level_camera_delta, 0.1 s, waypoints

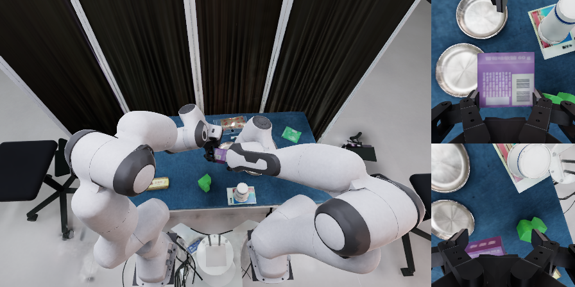R 72 921 514, -25 97 6, -47 -6 -88, 85. L -8 958 576, 34 94 -8, -22 0 -98, 59. Camera 1102, -1 83 56, 100 1 0

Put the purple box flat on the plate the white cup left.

R491494526508484511500 L499499500500500501486
